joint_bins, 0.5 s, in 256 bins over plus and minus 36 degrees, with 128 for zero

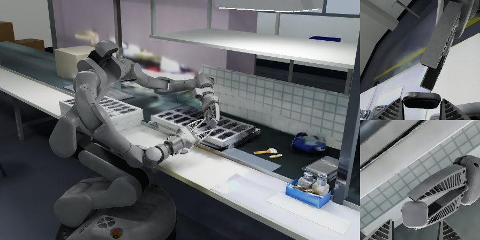R joints 36 -60 -139 -115 -64 -46 -38, 520 18 165, 48 85 19, -75 29 60, 52. L joints 36 60 10 -111 -11 -15 -54, 540 72 169, 39 -84 -38, -61 7 -79, 43. Camera 974 -1606 810, -32 88 -34, 94 34 0

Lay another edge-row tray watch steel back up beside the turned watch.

129 128 128 128 129 129 128 114 129 127 128 129 126 128 129 81
